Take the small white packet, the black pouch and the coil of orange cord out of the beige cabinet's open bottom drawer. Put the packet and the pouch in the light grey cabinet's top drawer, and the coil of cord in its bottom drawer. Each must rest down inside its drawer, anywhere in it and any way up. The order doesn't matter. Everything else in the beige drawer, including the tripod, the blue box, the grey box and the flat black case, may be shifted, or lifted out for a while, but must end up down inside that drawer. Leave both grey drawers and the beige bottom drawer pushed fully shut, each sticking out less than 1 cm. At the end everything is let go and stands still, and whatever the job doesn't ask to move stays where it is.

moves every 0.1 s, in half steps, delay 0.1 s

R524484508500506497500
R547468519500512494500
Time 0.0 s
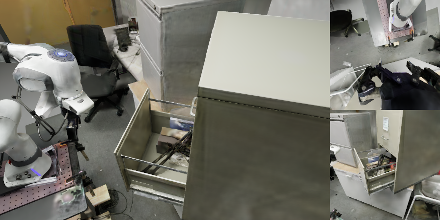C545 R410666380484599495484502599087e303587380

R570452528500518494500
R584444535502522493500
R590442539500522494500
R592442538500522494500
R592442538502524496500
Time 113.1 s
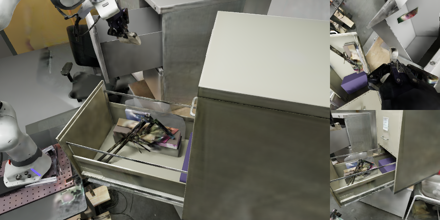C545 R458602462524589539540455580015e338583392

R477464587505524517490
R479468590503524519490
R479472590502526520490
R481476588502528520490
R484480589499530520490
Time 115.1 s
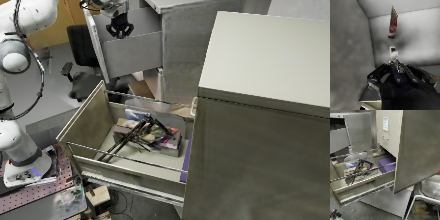C545 R442635501485598514597512521015e362594417

R488570505478524520490
R490552504481520515490
R493540501483516511490
R493528498483512508490
R494522497483510505490
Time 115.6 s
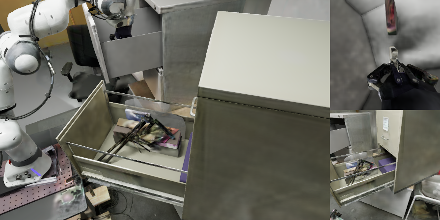C545 R440648501476597506597523509015e366598421

R496516496484510504490
R500514494486508502490
R502512493486508502490
R503506492487506501490
R505506493486506499490
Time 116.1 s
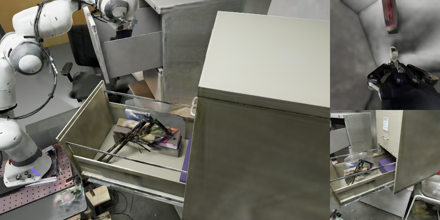C545 R439653501473596503596527505015e368599423

R503508494486506499490
R503506494486504499490
R503502494489504500525
R503500494489504500525
R503500494490504498524
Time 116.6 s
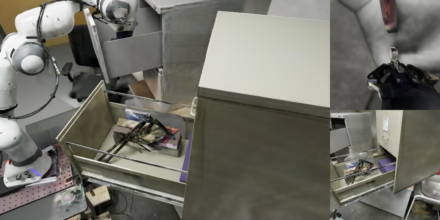C545 R439655501472596501596528503023e368600424

R503496494490502498516
R504494496492502497507
R504492496492502497500
R504494496493502498500
R504496499
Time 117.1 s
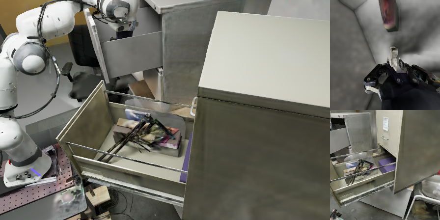C545 R439654501473596498596527502040e369601425

hold
hold
hold
hold
hold
